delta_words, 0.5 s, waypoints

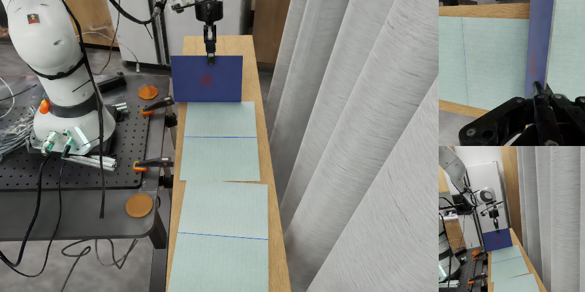R -24 593 783, 2 95 -31, -2 31 95, 2. Camera 748, 0 79 62, 100 0 0

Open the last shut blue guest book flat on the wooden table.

R right 8 up 18 away 38 tipaway 15 tipleft 1 close 2
